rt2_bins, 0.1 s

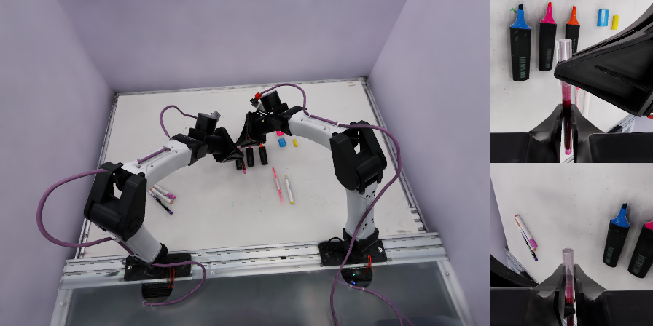R 378 25 108, 23 72 -66, 7 -68 -73, 10. L 330 30 112, 41 -57 -72, 12 -75 66, 9. Camera -137 27 889, 48 -2 -87, -7 -100 -2

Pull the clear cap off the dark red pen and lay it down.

0 140 126 133 129 116 122 255 113 126 122 129 142 120 255
